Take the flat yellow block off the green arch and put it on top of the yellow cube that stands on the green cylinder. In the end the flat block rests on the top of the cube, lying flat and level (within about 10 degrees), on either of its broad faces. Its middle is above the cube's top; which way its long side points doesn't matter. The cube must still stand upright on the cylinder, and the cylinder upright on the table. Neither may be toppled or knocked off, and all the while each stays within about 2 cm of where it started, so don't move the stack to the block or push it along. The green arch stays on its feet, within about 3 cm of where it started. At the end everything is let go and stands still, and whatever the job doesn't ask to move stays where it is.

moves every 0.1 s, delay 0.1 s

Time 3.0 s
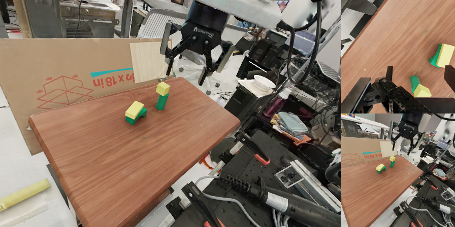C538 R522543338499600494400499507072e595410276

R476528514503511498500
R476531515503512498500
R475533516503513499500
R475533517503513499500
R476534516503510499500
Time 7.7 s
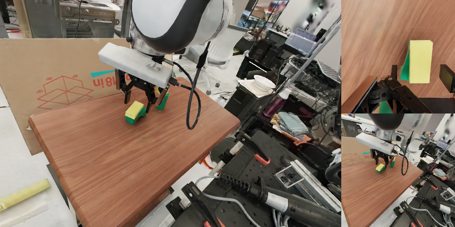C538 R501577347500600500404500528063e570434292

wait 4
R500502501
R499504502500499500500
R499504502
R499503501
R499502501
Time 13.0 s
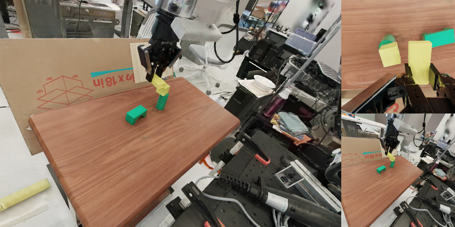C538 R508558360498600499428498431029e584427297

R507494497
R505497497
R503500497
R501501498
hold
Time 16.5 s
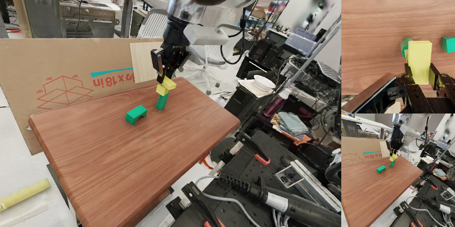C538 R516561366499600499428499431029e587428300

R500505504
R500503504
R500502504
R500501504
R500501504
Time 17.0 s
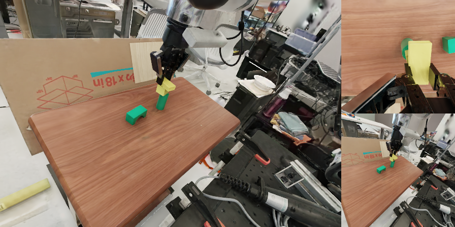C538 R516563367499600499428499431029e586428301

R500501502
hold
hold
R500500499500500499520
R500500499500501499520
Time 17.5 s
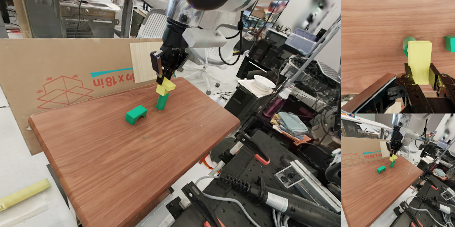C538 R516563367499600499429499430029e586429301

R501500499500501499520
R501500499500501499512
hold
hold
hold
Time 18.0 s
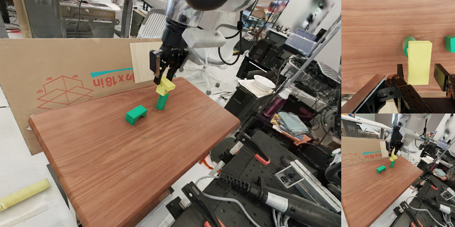C538 R515563367500600500429500430049e585429301

hold
hold
hold
hold
hold
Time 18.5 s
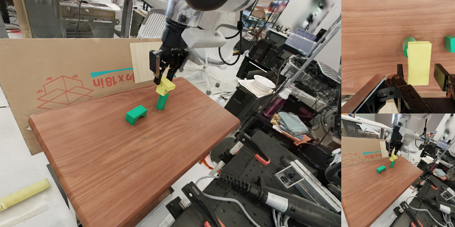C538 R515563367500600500428500430049e585429300

R501490500500500500540
R500481501500500500540
R501465500500500500536
R501450499500500501527
R501443496500500501518
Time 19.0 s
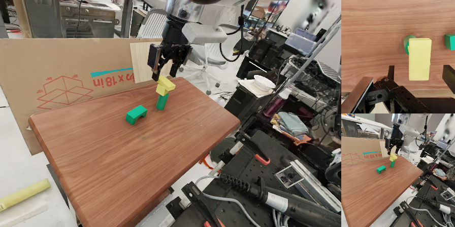C538 R515559369501600500428501430075e586428299

R501441493499500501509
R501452491
R501464491
R501479492498499502500
R501490492498499502500
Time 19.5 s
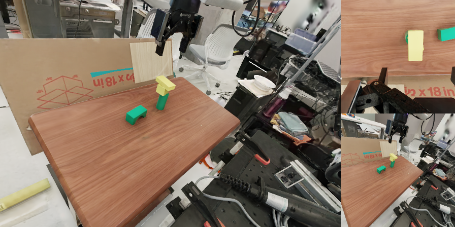C538 R515542369502600502427503431089e589421294

R501496493498498502500
R500498492497498502500
R500498492497498502500
R500498493498498503500
R501498494498499502500
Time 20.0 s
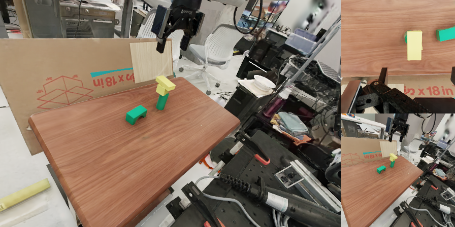C538 R515541369502600501428502431089e590420293

R502498496
R503498497
R503499497
R502499498
hold
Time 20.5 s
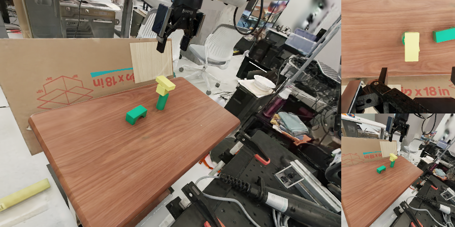C538 R516540367500600499428500430089e591420293

hold
hold
hold
hold
hold
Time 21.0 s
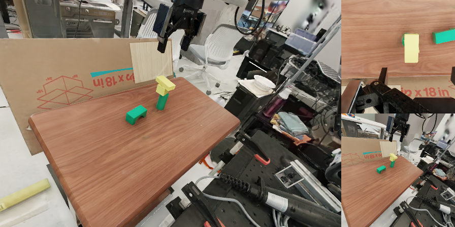C538 R516540367501600499428500430089e591419292

hold
hold
hold
hold
hold
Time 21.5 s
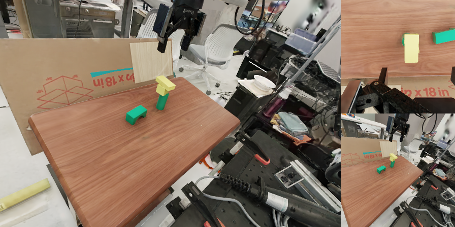C538 R516540367501600499428500430089e591419292

hold
hold
hold
hold
hold
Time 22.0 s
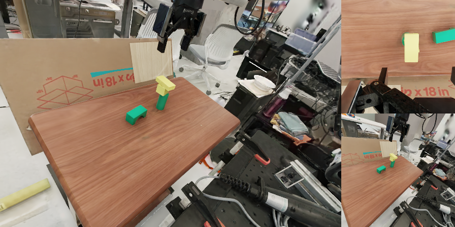C538 R516540367500600499428500430089e591419292

done
